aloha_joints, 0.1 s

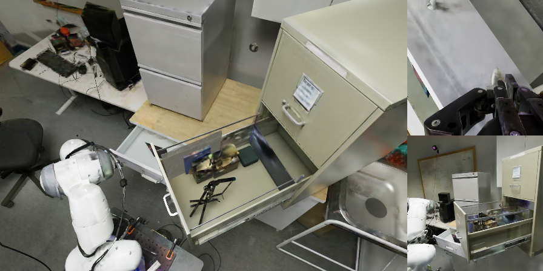R joints 36 35 25 -121 -80 115 74, 399 386 -101, 67 -35 -66, -44 54 -72, 0. Camera 97 -348 1117, 50 28 -82, 49 -87 0
[0.636, 0.613, 0.442, -2.116, -1.401, 2.012, 1.300, 0.00]

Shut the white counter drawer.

[0.619, 0.654, 0.393, -2.056, -1.496, 2.077, 1.318, 0.00]
